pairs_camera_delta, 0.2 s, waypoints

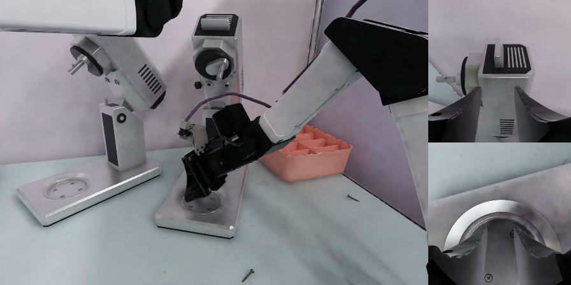R -54 119 649, -75 41 52, 44 -28 85, 31. L -213 -260 532, -81 -31 50, 52 -77 36, 36. Camera 399, 2 -92 -38

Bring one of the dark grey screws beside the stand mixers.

R: position x=+28 y=-48 z=-4 rotation rx=+4.8 ry=-0.6 rz=+2.2 grip=+4 | L: position x=+1 y=+1 z=+3 rotation rx=-0.1 ry=+0.3 rz=+0.4 grip=+1
